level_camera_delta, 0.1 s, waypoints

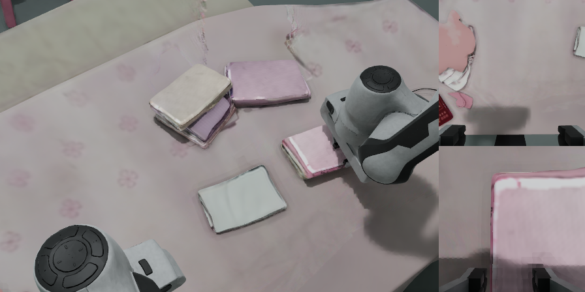R 286 949 567, -2 100 4, -38 -5 93, 39. L -139 711 149, -1 100 2, 83 0 55, 78. Camera 1019, 0 85 52, 100 0 0

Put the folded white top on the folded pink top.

R419474452521500507502
